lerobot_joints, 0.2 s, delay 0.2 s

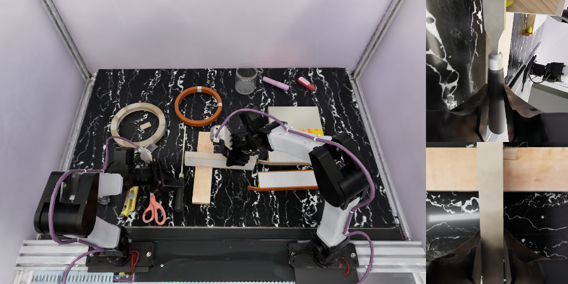R joints 32 106 66 -22 -36 -46, 300 -25 54, 2 70 -72, 100 -4 -1, 22. L joints -4 85 21 10 55 -35, 214 143 47, 29 -84 -47, 5 -47 88, 19. Camera -174 7 949, 52 2 -85, 1 -100 -2
{"right_j1.pos": 31.5, "right_j2.pos": 105.5, "right_j3.pos": 65.6, "right_j4.pos": -22.5, "right_j5.pos": -35.8, "right_j6.pos": -46.5, "right_grip.pos": 25, "left_j1.pos": -3.7, "left_j2.pos": 85.2, "left_j3.pos": 20.6, "left_j4.pos": 10.0, "left_j5.pos": 55.2, "left_j6.pos": -34.8, "left_grip.pos": 22}

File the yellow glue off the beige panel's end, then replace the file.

{"right_j1.pos": 31.5, "right_j2.pos": 105.5, "right_j3.pos": 65.6, "right_j4.pos": -22.5, "right_j5.pos": -35.8, "right_j6.pos": -46.5, "right_grip.pos": 0, "left_j1.pos": -4.8, "left_j2.pos": 80.1, "left_j3.pos": 18.4, "left_j4.pos": 6.0, "left_j5.pos": 57.3, "left_j6.pos": -32.6, "left_grip.pos": 0}
